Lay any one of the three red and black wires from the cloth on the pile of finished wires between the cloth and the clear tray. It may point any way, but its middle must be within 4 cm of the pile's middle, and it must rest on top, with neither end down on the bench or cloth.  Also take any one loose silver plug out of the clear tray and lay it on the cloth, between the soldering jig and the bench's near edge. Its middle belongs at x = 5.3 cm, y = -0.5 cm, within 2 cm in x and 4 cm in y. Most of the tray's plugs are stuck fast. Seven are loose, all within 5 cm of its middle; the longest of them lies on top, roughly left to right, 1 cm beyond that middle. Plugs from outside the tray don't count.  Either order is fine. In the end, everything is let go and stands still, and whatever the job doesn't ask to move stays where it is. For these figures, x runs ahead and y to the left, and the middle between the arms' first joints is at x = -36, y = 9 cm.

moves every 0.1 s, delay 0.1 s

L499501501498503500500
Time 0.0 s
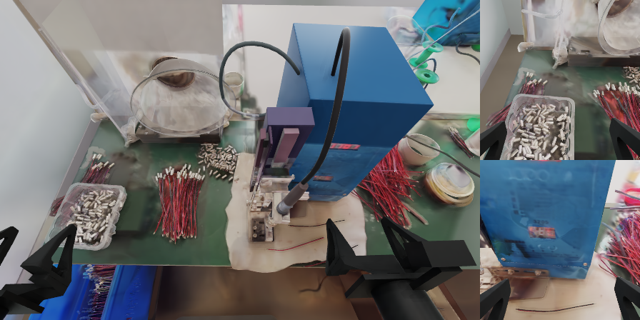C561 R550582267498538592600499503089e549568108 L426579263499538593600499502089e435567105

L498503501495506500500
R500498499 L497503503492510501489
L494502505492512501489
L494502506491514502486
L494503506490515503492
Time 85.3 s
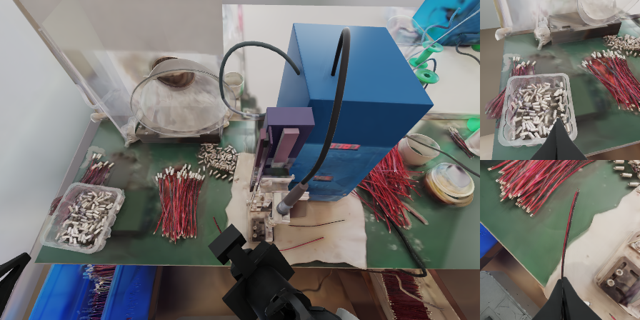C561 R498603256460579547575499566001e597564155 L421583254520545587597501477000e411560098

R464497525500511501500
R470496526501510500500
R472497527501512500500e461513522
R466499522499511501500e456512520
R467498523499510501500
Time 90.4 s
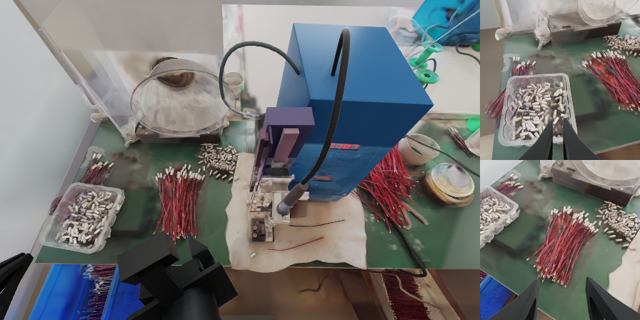C561 R478581258461558571587499549040e586569158 L421583254520545587597501477019e411560098

L500500500500500500510
hold
hold
hold
hold
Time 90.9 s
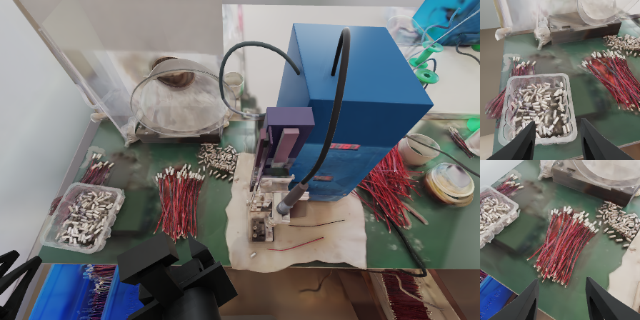C561 R477581258461558571587499549040e586569158 L421583254520545587597501477039e411560098

hold
hold
hold
hold
hold
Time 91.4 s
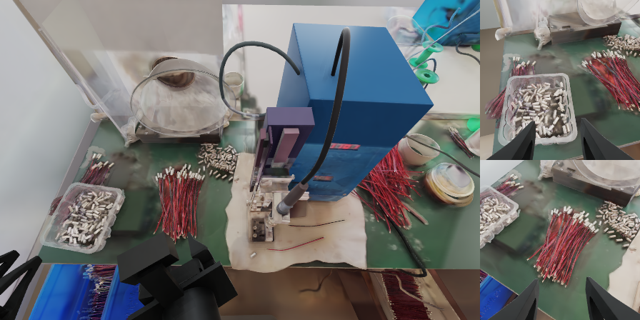C561 R477581258461558571587499549040e586569158 L421583254520545587597501477039e411560098

hold
hold
hold
hold
hold
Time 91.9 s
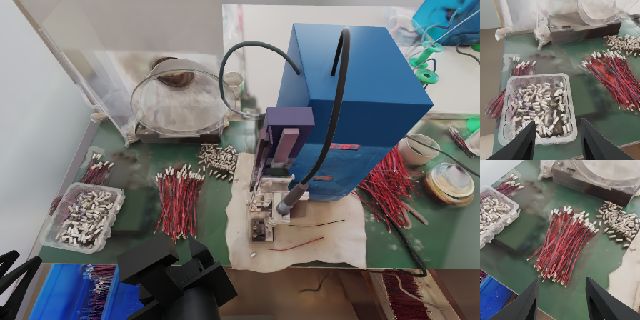C561 R477581258461558571587499549040e586569158 L421583254520545587597501477039e411560098

done
